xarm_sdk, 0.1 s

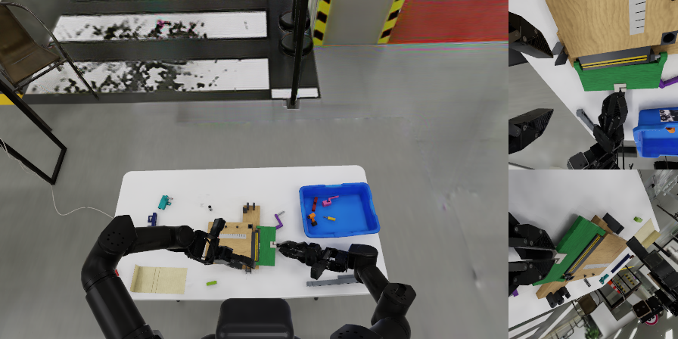R 408 -116 41, 31 89 -34, 71 2 70, 15. L 317 24 103, -15 -72 -68, -11 -67 73, 76. Camera 55 -30 1339, 49 2 -87, 1 -100 -2
right.set_servo_cartesian([407.6, -115.7, 41.4, 115.7, -38.6, 143.9])
right.set_gripper_position(124)
left.set_servo_cartesian([316.7, 23.5, 102.8, 132.7, 1.5, -10.6])
left.set_gripper_position(619)

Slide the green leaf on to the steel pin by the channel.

right.set_servo_cartesian([410.1, -116.1, 43.1, 115.4, -38.6, 143.8])
right.set_gripper_position(0)
left.set_servo_cartesian([316.9, 23.4, 102.9, 132.7, 1.6, -10.6])
left.set_gripper_position(621)
